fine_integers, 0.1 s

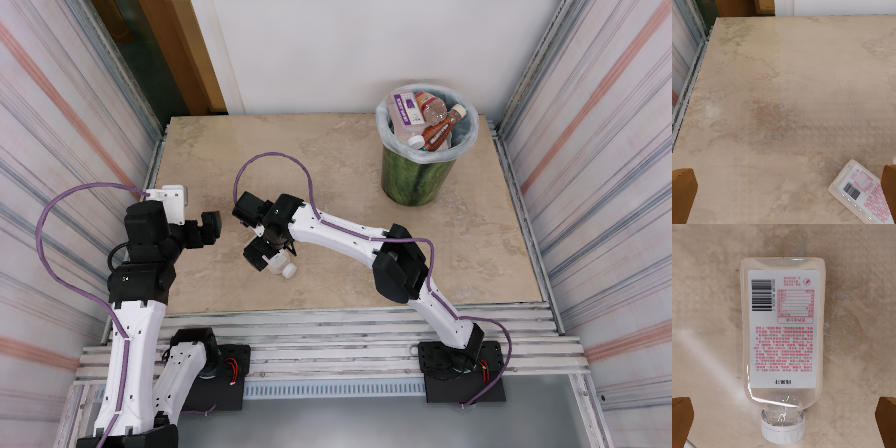R 261 154 103, 21 23 -95, 75 -66 0, 92. L 258 313 264, 82 3 -57, 4 -100 -1, 92. Camera -161 -1 969, 49 -1 -87, -2 -100 0
26147,15379,10268,-27202,-12223,-4406,9233,25757,31314,26398,-27596,-479,-14542,9217

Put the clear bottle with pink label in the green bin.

27008,16400,7264,-27092,-12160,-4574,9268,25767,31316,26406,-27594,-486,-14547,9246
